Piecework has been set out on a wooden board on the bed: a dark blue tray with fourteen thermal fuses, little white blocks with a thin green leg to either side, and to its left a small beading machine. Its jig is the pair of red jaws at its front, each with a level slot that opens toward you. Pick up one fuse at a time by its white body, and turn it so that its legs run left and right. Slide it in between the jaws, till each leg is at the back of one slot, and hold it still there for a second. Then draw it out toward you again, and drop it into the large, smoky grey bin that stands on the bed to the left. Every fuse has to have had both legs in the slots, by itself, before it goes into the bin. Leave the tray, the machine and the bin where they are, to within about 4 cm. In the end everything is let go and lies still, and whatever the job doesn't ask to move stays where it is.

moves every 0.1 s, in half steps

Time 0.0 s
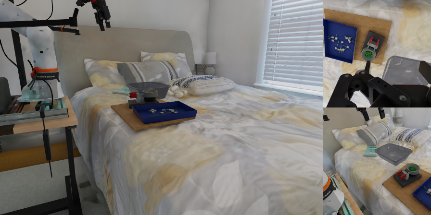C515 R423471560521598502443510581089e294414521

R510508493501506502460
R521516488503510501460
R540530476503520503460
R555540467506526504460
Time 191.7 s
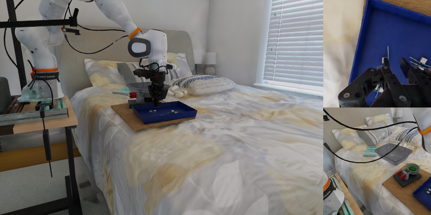C515 R494564505499600499440500580029e403426523

R522522501506504495500
R521522504506504495500
R518518505506504495500
R514512507506504495500
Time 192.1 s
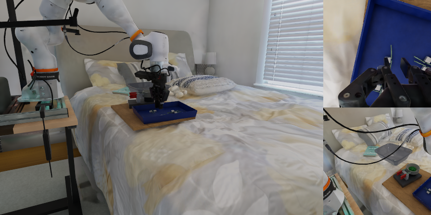C515 R496566504499600499440500580029e405428522

R511508506506504495500
R510506507506502495500
R510510509506502495500
R512514508507502497500
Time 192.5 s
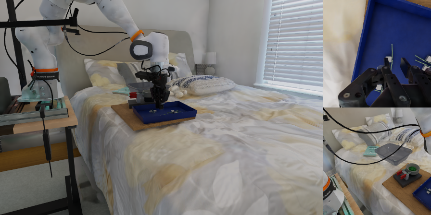C515 R497566504500600500441500580029e405429522

R512516508505502498500
R511514506
R510510507
R508506508
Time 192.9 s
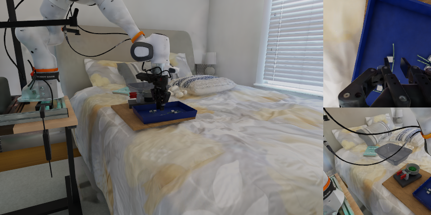C515 R498568504499600500441500581029e406430522

R505504506
R505504506
R504502505
R503502503
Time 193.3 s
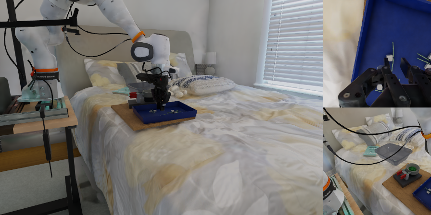C515 R498568505500600501442499581029e406430522

hold
hold
hold
hold
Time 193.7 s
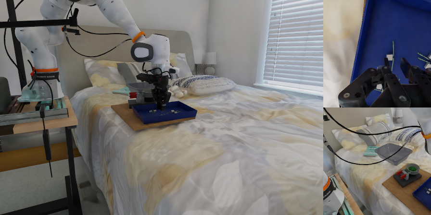C515 R498568505500600502441499581029e407430522

hold
R502510499
R504518498
R504528498
R504530498
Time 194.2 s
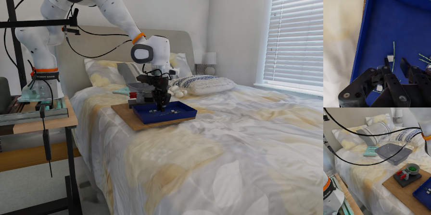C515 R498570505501600502441499581029e407432522

R504528498
R504520498
R504516498
R502514499
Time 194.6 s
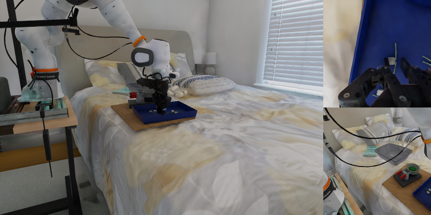C515 R499574505501600502441498581029e409434521

R502514499
R502514499
R502514499
R502510499
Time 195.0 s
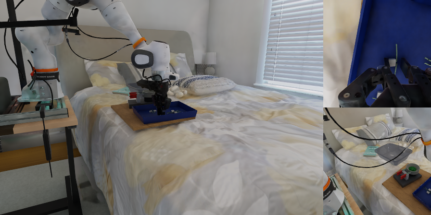C515 R499576505501600503441498581029e409435521

R501506497
hold
hold
hold
R501500497499500498472
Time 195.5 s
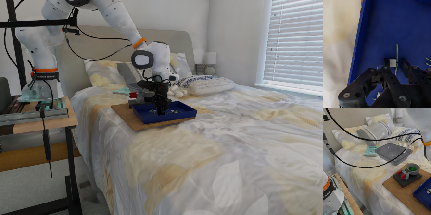C515 R499576505501600503441498581027e410436521

R499500498500500500472
R499500498500500500476
R497500499500500500484
R497500499500500500484
R497500499500500500484
R488488503
R480476504
R480456504
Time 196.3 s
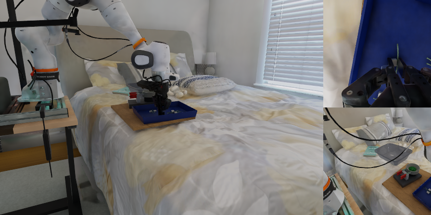C515 R499576505501600503441499581016e409435521

R480436504
R477418508500514500490
R469408514501526502490
R448416525502542505490
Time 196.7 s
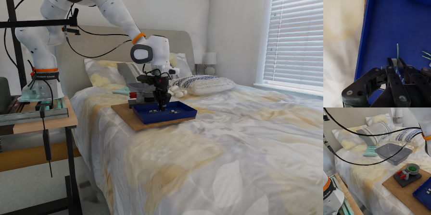C515 R500568505504600503447500584016e406430522

R432428535501552506490
R417450544501558506490
R409464547499560507490
R407474546498560505490
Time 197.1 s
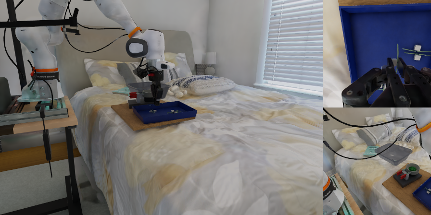C515 R492563510502600504470497595016e402423525

R409476543497560503490
R411476542499560503490
R411474542498562501490
R413474541498562501490
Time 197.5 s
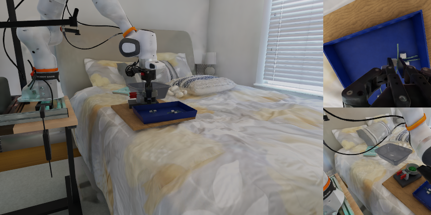C515 R482563516501600503499497600016e397418530

R413472541498562501490
R411472542498562501490
R414472543498562501490
R414474543498560501490
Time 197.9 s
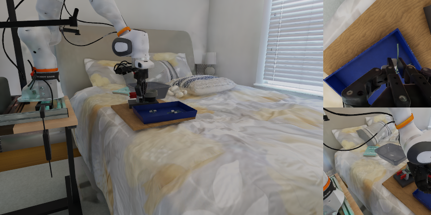C515 R472562521501600503528497596016e393413535

R414474543500560500490
R414474543500562500490
R416474542500562500490
R417474544499562498490
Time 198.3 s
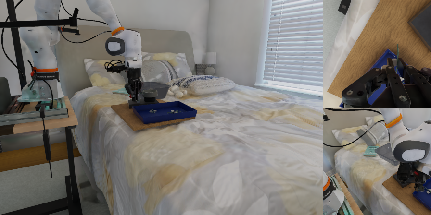C515 R462561526501600502554498584016e387409538

R417474546499562498490
R417474546502562499490
R416474546502560499490
R422476550502560499490
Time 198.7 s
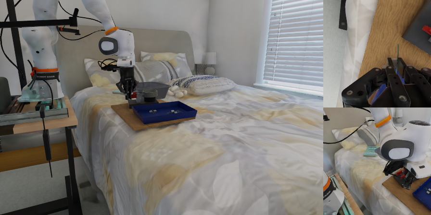C515 R453560532501600502576498565016e382406542

R426478555502562499490
R436482563502562499490
R446484570502562499490
R455488577501556497490
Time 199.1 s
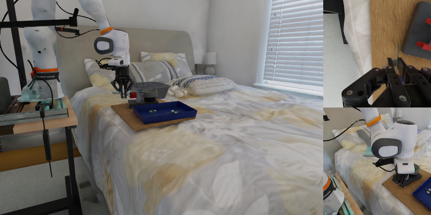C515 R446560541501600501591499541016e378403545

R464490577501552497490
R471490557502536499490
R481490550502524499490
R490490542502514499490
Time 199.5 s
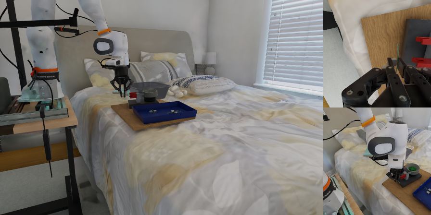C515 R443561550501600501597498526016e376403548

R494490540502510499490
R495492537502508499490
R503492531502506499490
R511494524
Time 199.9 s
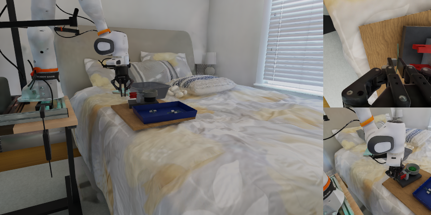C515 R443561553502600501597498524016e376403549

R515494519
R518496516
R511500515
R506500513
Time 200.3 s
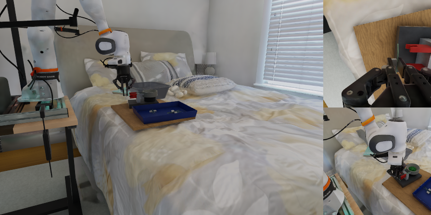C515 R446560554503600502597497524016e377403549

R499502513
R497500512
R497500512
R499500513
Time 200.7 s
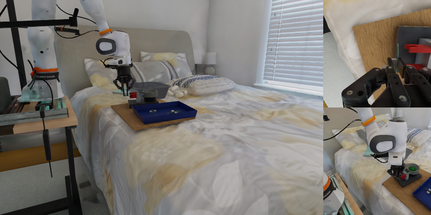C515 R447560554503600502597497524016e377404550

R502502514
R501502513
R501504508
R499502507
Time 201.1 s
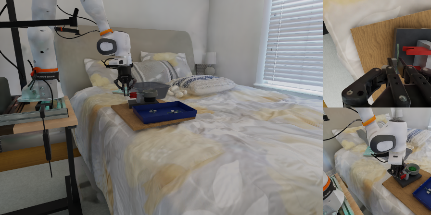C515 R447561555503600502597497523016e378404550

R498502505
R496500506
R495500504
R497500503
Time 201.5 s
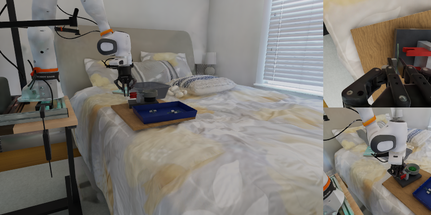C515 R447561556502600502597497522016e378404550

hold
hold
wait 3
R504500500
R509500500
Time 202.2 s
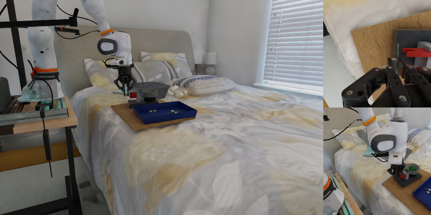C515 R447561556502600502597498522016e378404551

R514500502
R519502503
R521502504
R521502504
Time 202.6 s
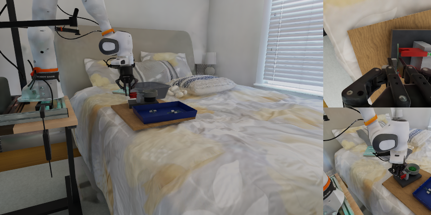C515 R450560557502600502598498522016e379405551

R521502504
R521504504
R520504504
R517504503
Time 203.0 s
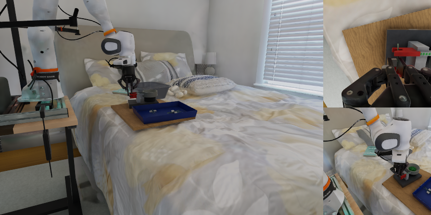C515 R452560557502600502598498522016e380405551

R514504502
R510502502
R504502500
hold
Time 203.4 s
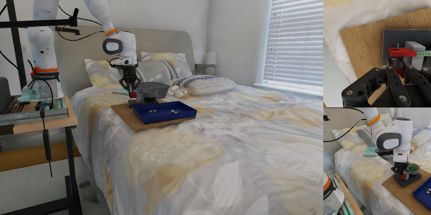C515 R454561557502600502597498522016e381406552

hold
hold
hold
hold
hold
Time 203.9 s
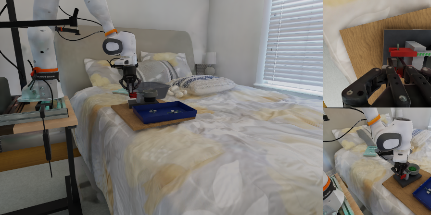C515 R454561557502600502597498522016e381406552

hold
hold
hold
hold
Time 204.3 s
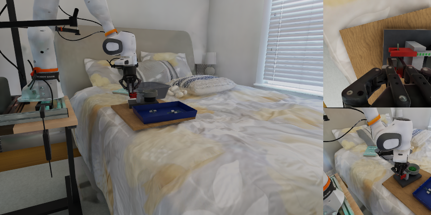C515 R454561557502600502597498522016e381406552

hold
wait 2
R490500498
R478502495
R458502490
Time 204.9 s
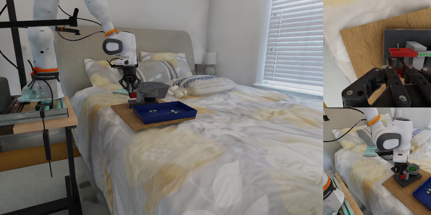C515 R453561557501600502598498522016e381406552

R441502487
R423494484
R400488481
R412458489501498497490
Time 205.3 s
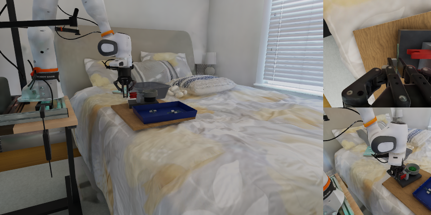C515 R444563555499600501598500522016e378404551

R430426501502496495490
R461406522501490493490
R477400541502484495490
R496420561501478497490
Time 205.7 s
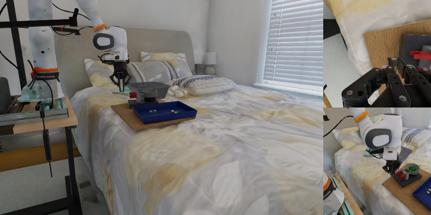C515 R440553559501600502597499526016e368400547

R510446572501476497490
R521468576499476498490
R531484578497476499490
R538494581496474502490
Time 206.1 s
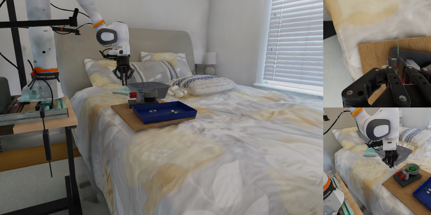C515 R443547571502600503593497536016e365399548

R544500579496474502490
R547506580496474502490
R549508581496474502490
R548508579496474502490
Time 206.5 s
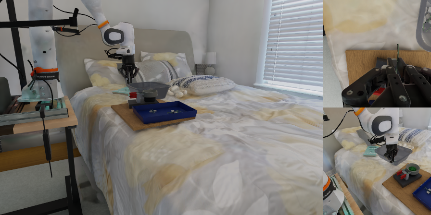C515 R449546584502600502589498546016e369401553

R549506581496474502490
R550506583497474503490
R551506580497474503490
R552508582498472501490
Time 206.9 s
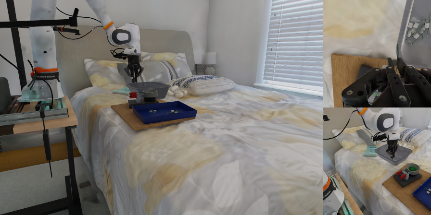C515 R456546596501600501583498556016e375404559

R552510582498472501490
R551512580498474501490
R550516578497474503490
R550518578497474503490
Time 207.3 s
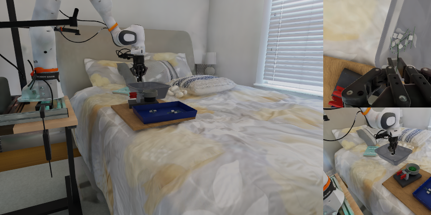C515 R462547609501600501576499565016e380408564

R550522574496476502514
R549524570498478501513
R541516532498480501513
R535506495498480501500
